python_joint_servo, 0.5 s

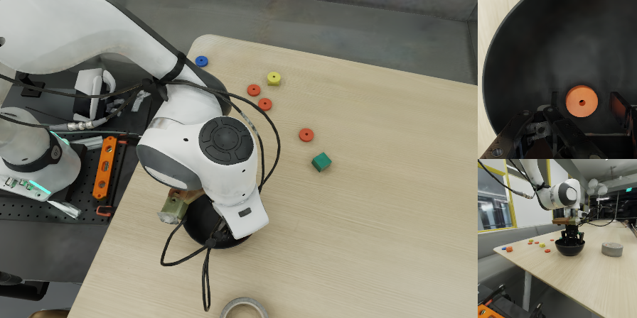R joints 0 8 -15 -133 4 142 -4, 502 -126 27, -1 1 -100, 24 97 0, 55. Camera 536 -342 731, -4 46 -89, 100 9 0
arm.servo_j([0.008, 0.133, -0.256, -2.328, 0.069, 2.470, -0.065])
arm.gripper.move(0.055)

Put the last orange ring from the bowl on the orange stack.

arm.servo_j([0.006, 0.154, -0.255, -2.328, 0.075, 2.498, -0.071])
arm.gripper.move(0.056)
